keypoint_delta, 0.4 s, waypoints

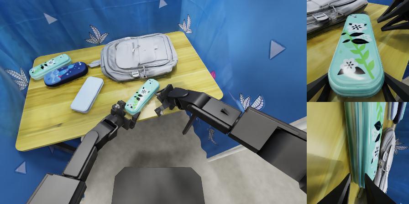R 18 558 361, -64 58 50, -44 -82 37, 23. L -107 587 298, 50 40 77, 83 2 -55, 78. Base. Camera 599, -1 87 50, 100 1 0

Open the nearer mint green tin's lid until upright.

R493499515494496497498503492 L506501497468498520535501476 B500500500
